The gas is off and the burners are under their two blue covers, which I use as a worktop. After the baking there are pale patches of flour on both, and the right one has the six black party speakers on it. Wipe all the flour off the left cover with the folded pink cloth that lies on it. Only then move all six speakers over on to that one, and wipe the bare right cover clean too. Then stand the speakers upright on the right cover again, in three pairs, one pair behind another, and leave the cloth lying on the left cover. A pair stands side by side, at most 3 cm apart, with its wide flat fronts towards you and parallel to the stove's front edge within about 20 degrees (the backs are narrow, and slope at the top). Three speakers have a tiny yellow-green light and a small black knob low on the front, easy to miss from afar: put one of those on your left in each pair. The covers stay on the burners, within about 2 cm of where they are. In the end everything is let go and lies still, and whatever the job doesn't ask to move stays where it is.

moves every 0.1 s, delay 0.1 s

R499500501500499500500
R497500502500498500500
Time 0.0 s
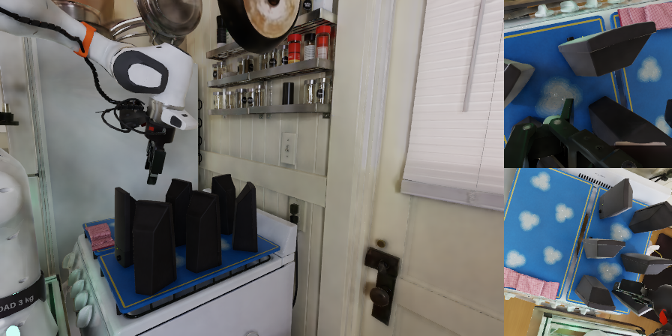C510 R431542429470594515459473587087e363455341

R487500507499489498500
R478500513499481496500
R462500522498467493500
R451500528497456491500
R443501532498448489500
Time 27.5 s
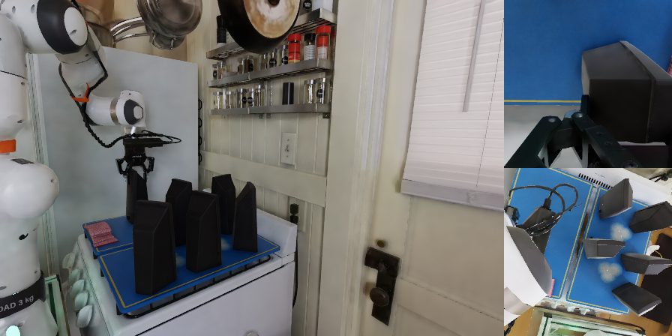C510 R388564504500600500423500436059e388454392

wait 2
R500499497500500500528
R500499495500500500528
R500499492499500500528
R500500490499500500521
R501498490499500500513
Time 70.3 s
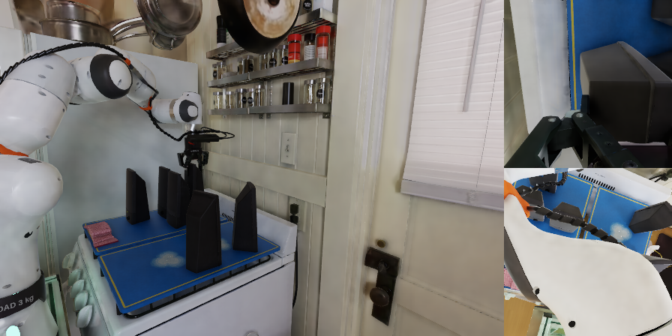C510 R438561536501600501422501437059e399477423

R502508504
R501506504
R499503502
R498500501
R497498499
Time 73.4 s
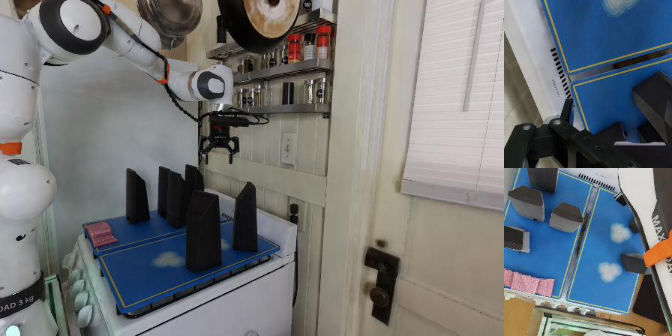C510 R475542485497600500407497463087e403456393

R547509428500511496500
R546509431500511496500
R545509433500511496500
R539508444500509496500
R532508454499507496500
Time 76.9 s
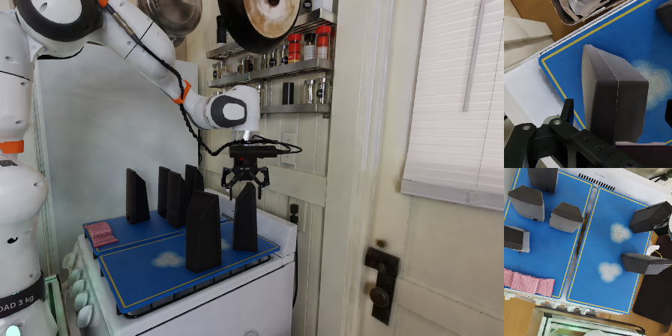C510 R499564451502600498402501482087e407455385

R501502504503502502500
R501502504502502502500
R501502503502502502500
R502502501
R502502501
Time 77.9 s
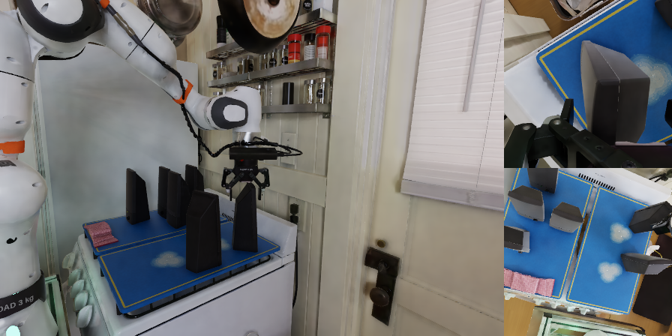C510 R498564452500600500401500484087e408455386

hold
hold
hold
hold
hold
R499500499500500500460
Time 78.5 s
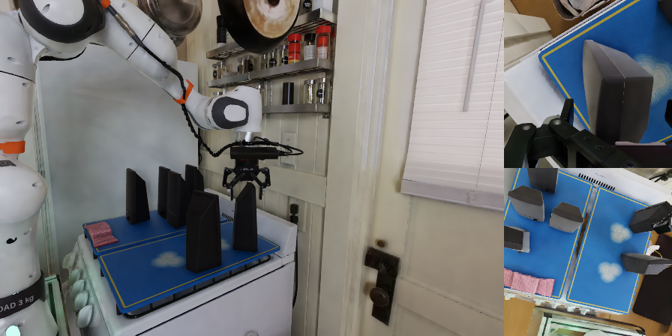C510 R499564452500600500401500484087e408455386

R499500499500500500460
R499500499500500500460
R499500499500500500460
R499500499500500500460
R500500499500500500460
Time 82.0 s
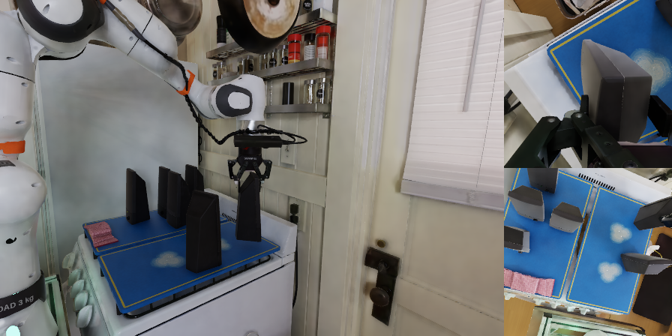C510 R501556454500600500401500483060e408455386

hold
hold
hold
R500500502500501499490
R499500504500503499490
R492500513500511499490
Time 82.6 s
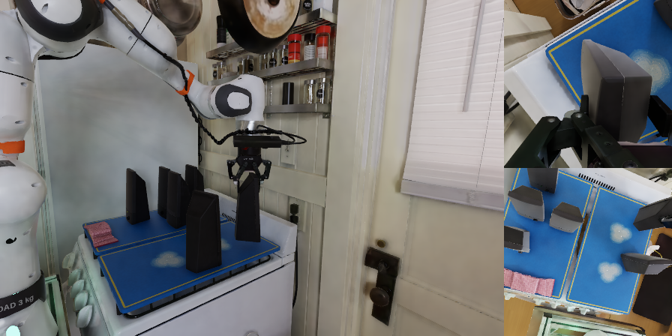C510 R500556453500600500401500484060e408455386

R486500522500519499490
R476500534500532499490
R470500541500542500490
R468500544500549500490
R469500543500554499490
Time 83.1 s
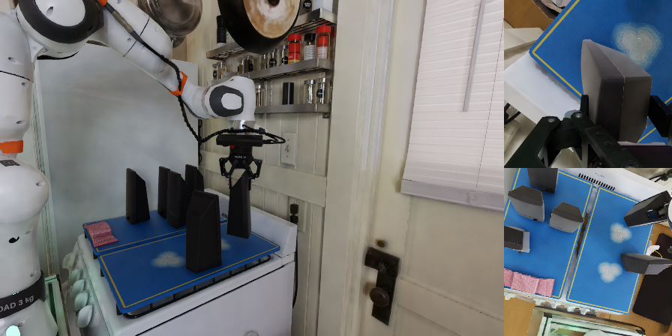C510 R491556465500600500403500524060e406455387

R473500542500556499490
R477500541500558499490
R481500542500558500490
R483502543500558500490
R484504545499559500490
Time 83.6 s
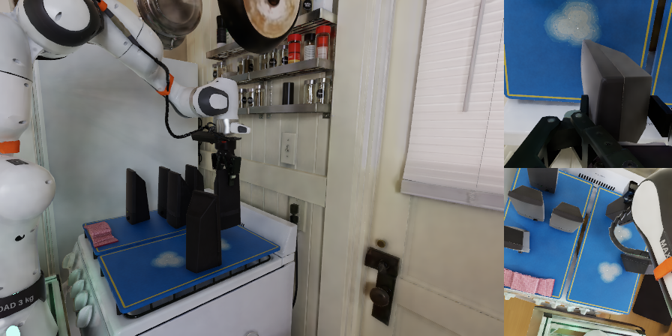C510 R479555479501600501443500582060e403455391

R482505547499559501490
R480506549499559502490
R479506550499559502490
R477505552500559503490
R476505554500559503490
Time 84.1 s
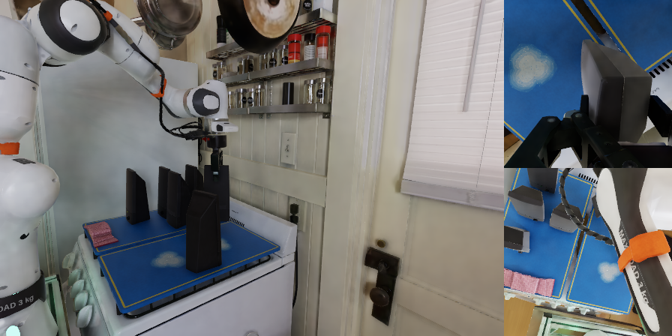C510 R469555494502600500515499599060e401458398

R475506556500556503490
R474507556500554503490
R479510550499543503490
R483514542499533503490
R492516529499521502490
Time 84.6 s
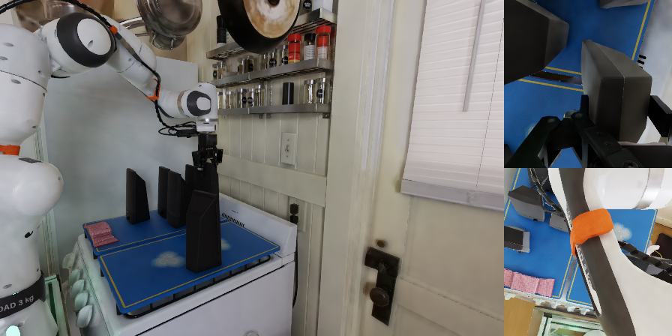C510 R458556510502600501569498572060e399462406

R498517519499512502490
R501515512499507503490
R502512509500504503490
R502512509500502503490
R501513509500502503490
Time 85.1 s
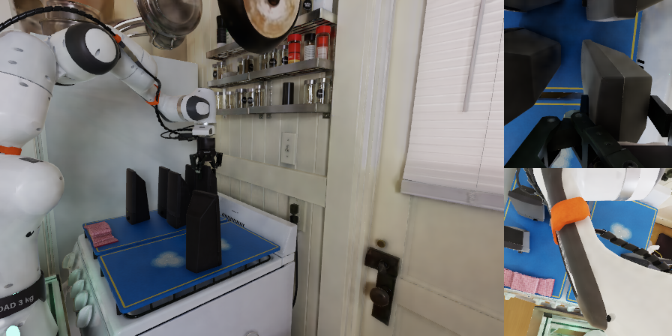C510 R458559513502600499576499565060e399465411

R501515509
R501516509
R501514510
R502511510
R502508510
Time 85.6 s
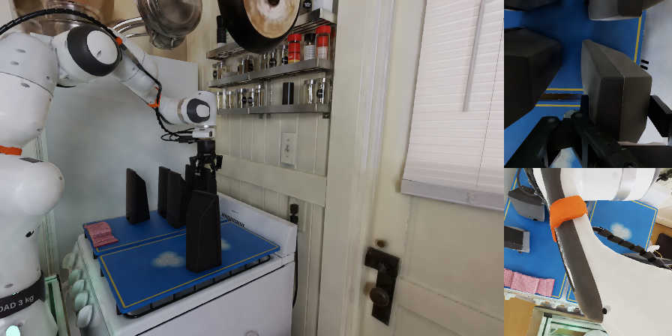C510 R457562512501600498576500565060e399466412

R502507511
R502506511
R503506509
R503505507
R502504504
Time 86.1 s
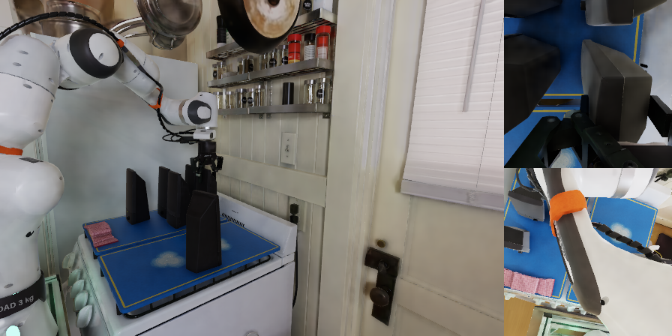C510 R458563514499600499578501563060e399467413

R501501502
hold
hold
R499499498
R498499498
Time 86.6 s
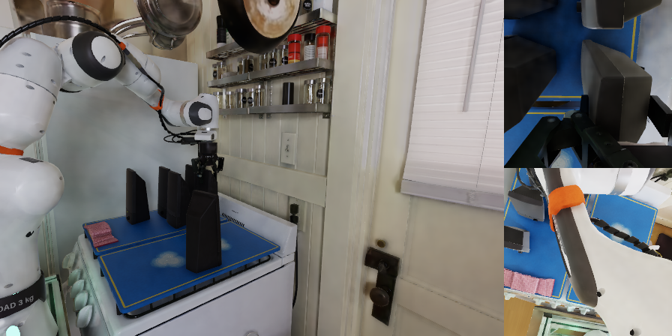C510 R458564515500600499577501564060e399468414

R498499499
R498499499
R498499498
R498499498
R499499498
R498499496500500500527
R497499494500500500528
R496499492500500500528
R495500489500500500521
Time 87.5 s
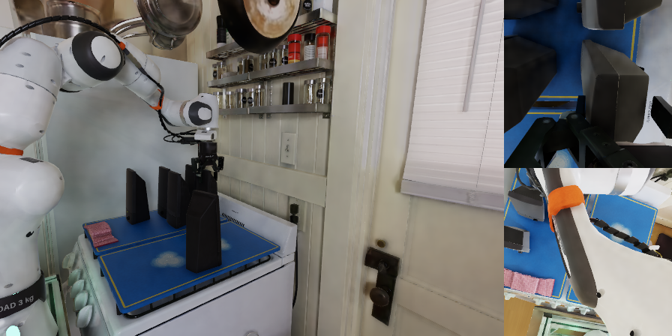C510 R458563515500600500577500564074e399468414

R495499487500500500512
R497497486
R500479475499498499500
R502461464499497499500
R504453442498495499500
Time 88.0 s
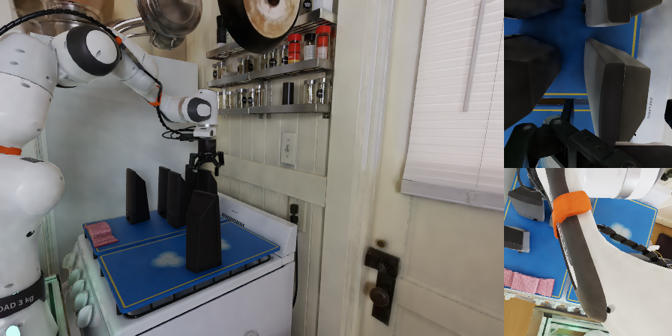C510 R458557513500600502577499564087e399464408

R504451422497494500500
R504468407497492500500
R502484399497491500500
R500499397497491501500
R500506398498491500500
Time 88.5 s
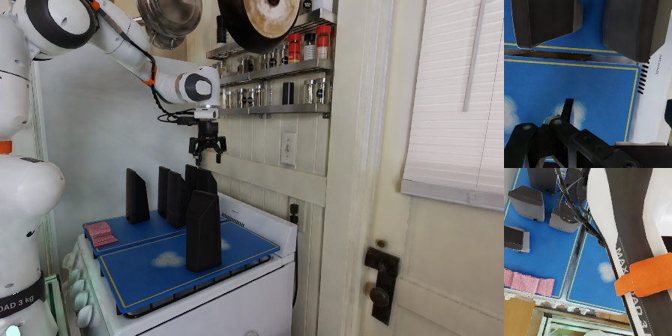C510 R463543486499600500571500570087e398454387

R502508402499491499500
R504507406500490498500
R505505409501490498500
R506504410501490498500
R507504412501491498500
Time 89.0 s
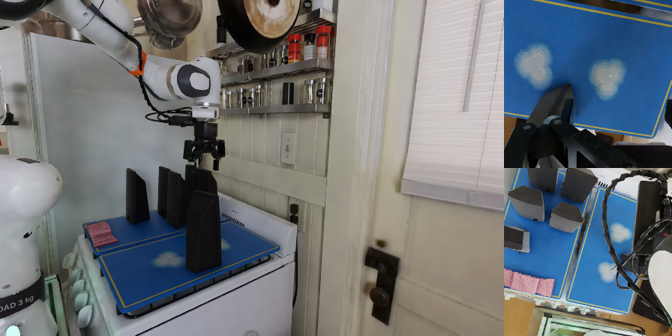C510 R466544452497600499564502577087e395450361

R508503414501491497500
R507503423500492497500
R505503432500493497500
R502503451499494498500
R501502466498496498500
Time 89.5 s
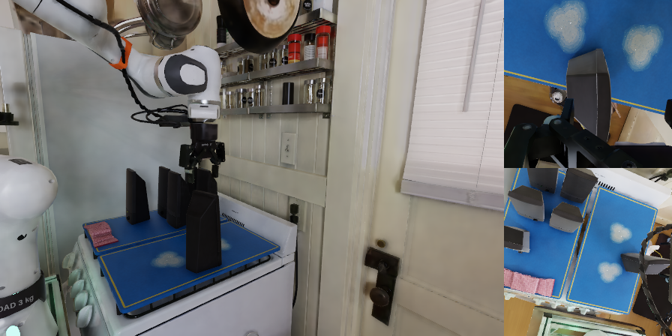C510 R470544427498600502557499582087e391452342

R500502479497497498500
R501503485496498498500
R502503488496499498500
R504503488495499498500
R504503488496500498500
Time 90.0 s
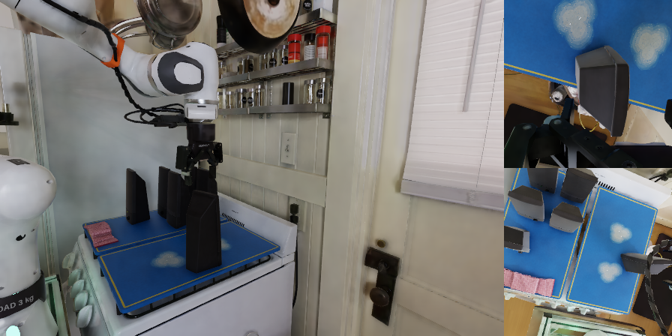C510 R469544425498600504555498583087e389453337

R504502488496500498500
R503502490496500498500
R502501493497500499500
R500500497
hold
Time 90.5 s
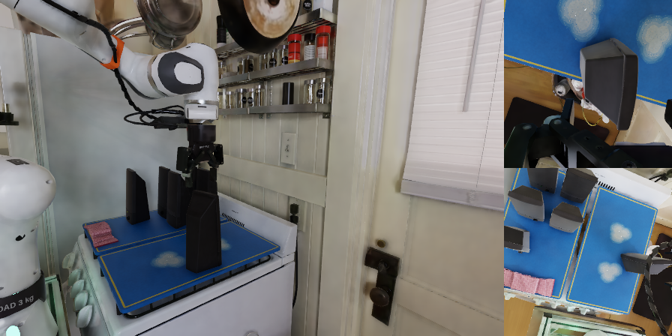C510 R470545422499600500555500584087e388453337

hold
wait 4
R500502500
R499503501
R499514501
R499524501500501500500
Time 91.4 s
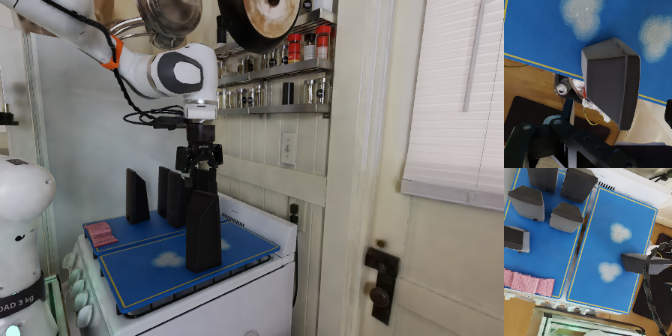C510 R469545422499600499555501584087e388453338

R500539502
R503550503
R505550504
R506545503
R507530504
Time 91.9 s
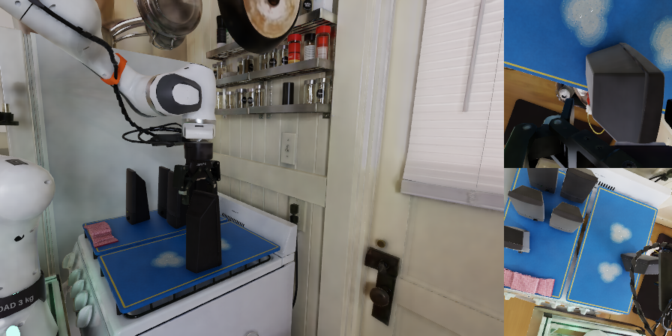C510 R468558421498600498555503583087e389452340

R507518504
R507508504503500498500
R507503504503500498500
R507502503503500498500
R506502503503500498500
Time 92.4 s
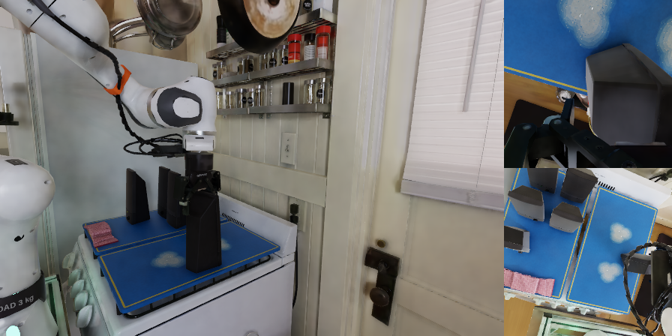C510 R468564421498600497556503583087e391451344

R506502504503500498500
R504502503
R503502501
hold
hold
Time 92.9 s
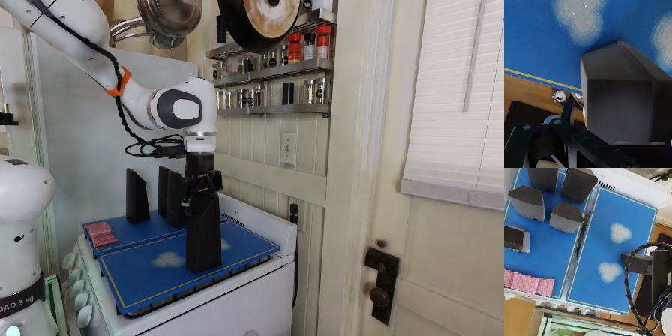C510 R469564422500600500556500583087e391451344

hold
hold
hold
R500499501500499501460
R500499501500500501460
R499499501500500501460
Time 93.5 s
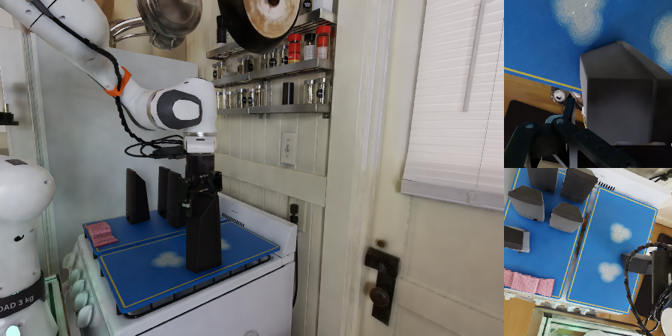C510 R470564422500600500555500583075e391451344

R499499501500500501460
R499499501500500501460
R499499501500500501460
R499499501500500501460
R499499501500500501460
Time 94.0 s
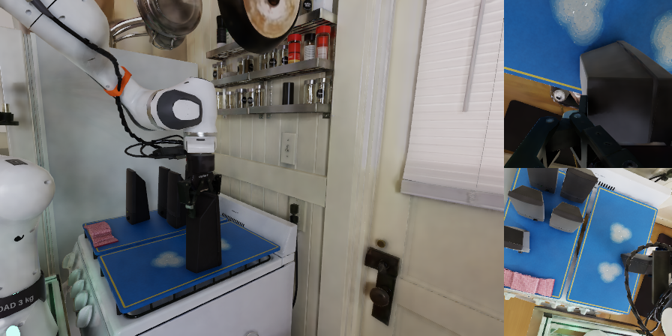C510 R470564422500600500555500583061e391451344

hold
hold
hold
hold
hold
R500500502
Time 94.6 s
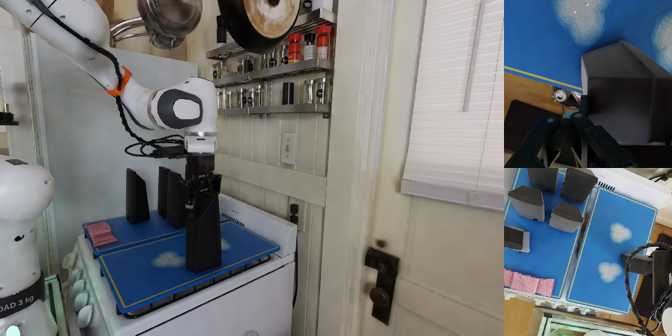C510 R469564421499600499555501583060e391451344

R502492504
R504484506
R507477507
R508471506
R506476502
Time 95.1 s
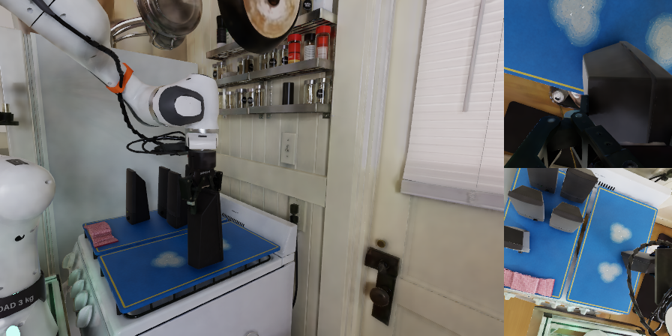C510 R471560423499600501555500583060e391451344

R503483500
R500490499
R498493498
R497494498
R498494498
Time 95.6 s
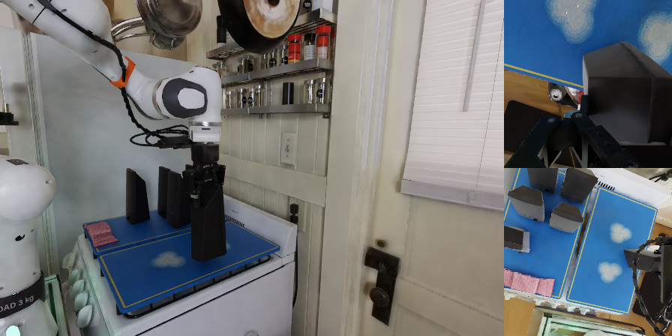C510 R472558424499600501555500583060e391451344

R498494498
R500495498
R500496497
R500498497
R500499497
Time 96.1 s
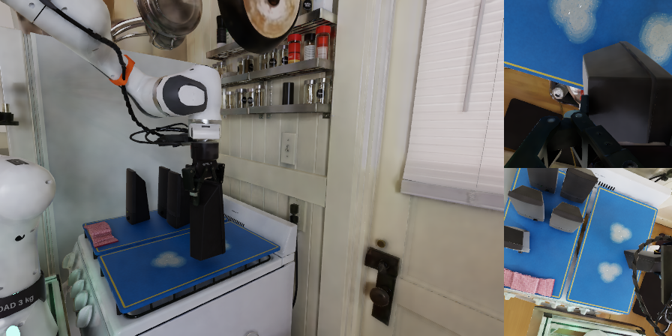C510 R472556424499600499555501584060e391451344

hold
hold
hold
R498502500
R498502500
R498502500
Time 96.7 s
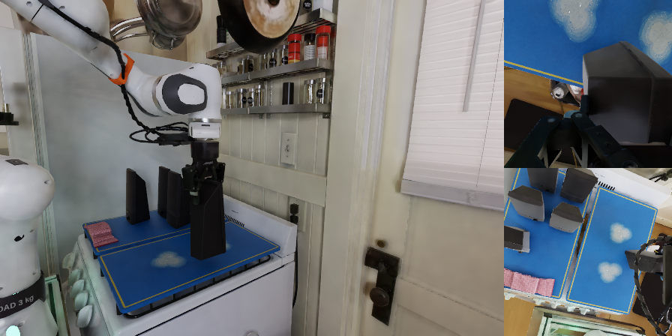C510 R472556424499600500555501583060e391451343

hold
hold
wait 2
R500500502500499499490
R499500503
R489500511500490499490
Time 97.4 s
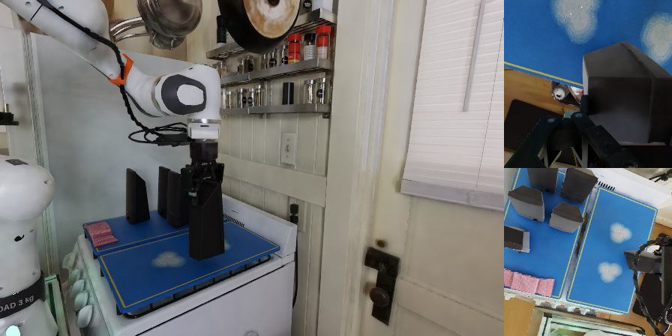C510 R471556424499600500555501583060e390451343

R481500518500482499490
R467501529500467499490
R457501536500456500490
R452501539501448500490
R452500539501443500490
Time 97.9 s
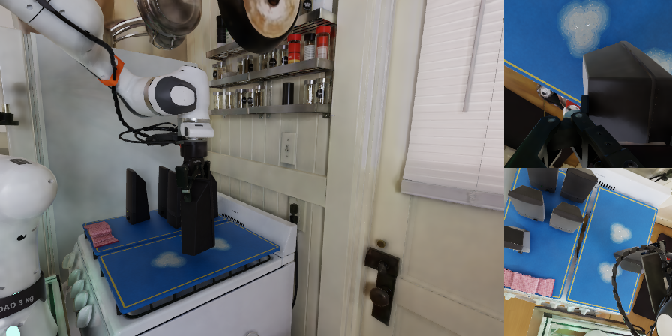C510 R459556433500600499521501598060e391451343

R456500537501441500490
R459500537501440500490
R462500536500440500490
R464500536500440500490
R466500537500440500490
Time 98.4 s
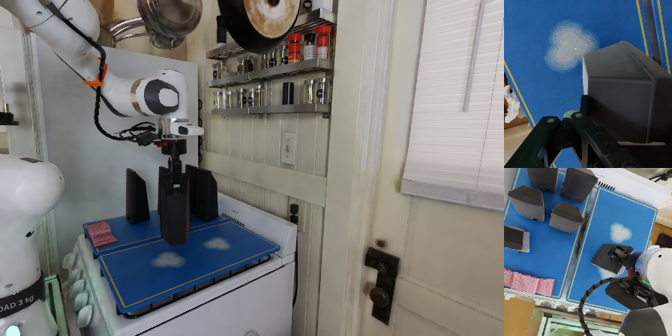C510 R442556447500600499450501586060e394452343

R468500538500440500490
R470501541500440500490
R470501543500440500490
R470502545500440500490
R470503547500440500490
